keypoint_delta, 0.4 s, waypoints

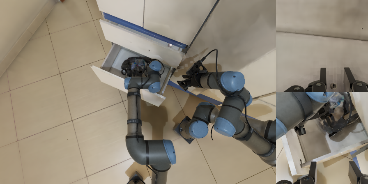R 251 767 279, -37 86 34, 69 2 72, 42. L 0 1091 319, -36 91 -22, 88 26 -40, 23. Camera 1269, 0 97 26, 100 0 0

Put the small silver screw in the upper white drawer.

R500500500503500503497500497 L498497499496500504504502500
